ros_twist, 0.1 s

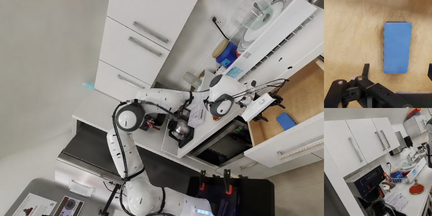R 489 -311 -76, 1 1 -100, -44 90 1, 87. Camera -6 -773 529, 48 86 -16, 31 -34 -89

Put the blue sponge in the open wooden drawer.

twist: {linear: {x: 0.000, y: -0.002, z: 0.198}, angular: {x: 0.00, y: 0.00, z: 0.00}}
gripper: {position: 0.088}
